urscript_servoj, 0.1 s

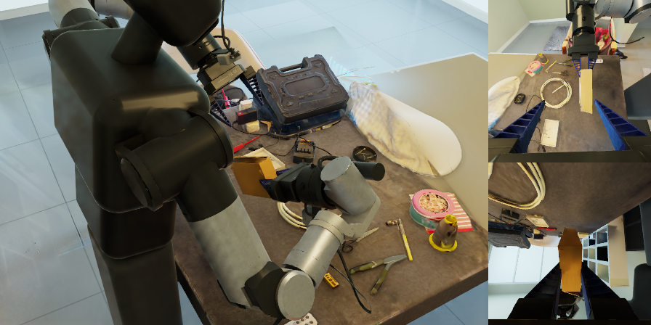R joints -20 -33 11 -107 -91 82 20, 288 -25 197, -7 83 -55, -99 -13 -6, 33. L joints -12 90 -11 -135 110 38 137, 307 110 303, 24 -76 -60, -97 -19 -15, 102. Camera -250 -803 1019, 40 66 -63, 86 -52 0
servoj([-0.3556, -0.5781, 0.1922, -1.8627, -1.5880, 1.4375, 0.3475]) # right
rq_move(173) # right
servoj([-0.2175, 1.5679, -0.1849, -2.3620, 1.9263, 0.6622, 2.3902]) # left
rq_move(3) # left

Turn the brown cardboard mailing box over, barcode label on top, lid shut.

servoj([-0.3885, -0.5737, 0.2025, -1.8379, -1.5923, 1.4579, -0.0563]) # right
rq_move(200) # right
rq_move(0) # left
